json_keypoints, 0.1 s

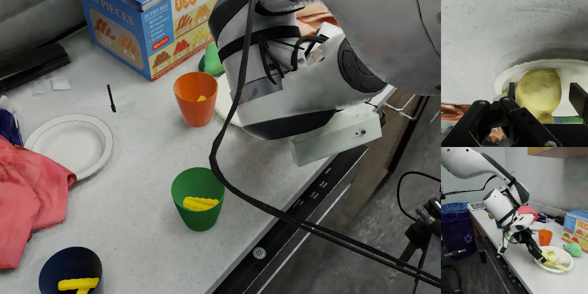R 522 -134 41, 40 -49 -78, 66 74 -13, 63. Camera 338 438 612, 31 -57 -76, -88 -48 0
{"arm": {"points": [474.7, -75.7, 134.1, 495.3, -164.5, 45.8, 549.7, -103.3, 35.5]}}

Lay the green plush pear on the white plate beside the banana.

{"arm": {"points": [465.1, -65.3, 189.8, 481.6, -156.8, 100.6, 543.3, -87.0, 89.8]}}
